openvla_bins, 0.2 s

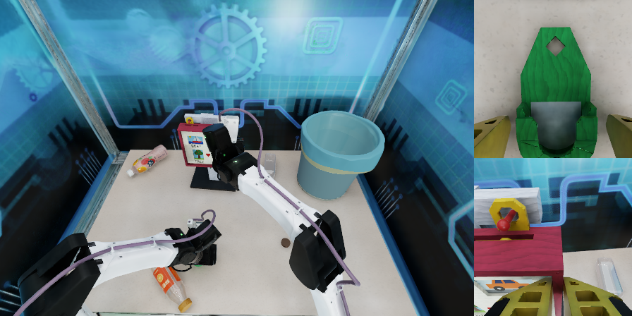R -22 -63 758, 8 -43 90, 100 6 -6, 7. L -131 331 775, 1 42 91, 100 1 -2, 74. Camera 807, -1 -69 -72

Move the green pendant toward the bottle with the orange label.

128 128 128 128 128 128 0 128 128 128 128 128 128 204
